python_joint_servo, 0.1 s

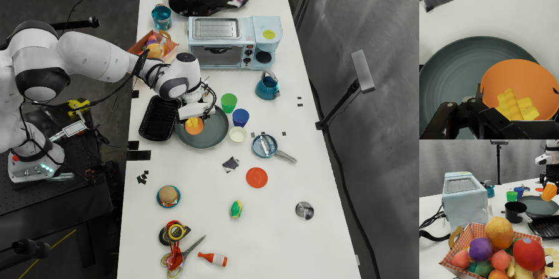R joints -18 31 13 -107 -28 134 -67, 620 -106 121, -4 -23 -97, -99 15 1, 75. Camera 447 -711 1207, 17 42 -89, 93 -36 1
arm.servo_j([-0.314, 0.538, 0.226, -1.871, -0.495, 2.337, -1.167])
arm.gripper.move(0.075)

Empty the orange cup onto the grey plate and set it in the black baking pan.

arm.servo_j([-0.444, 0.575, 0.348, -1.867, -0.270, 2.417, -1.327])
arm.gripper.move(0.036)
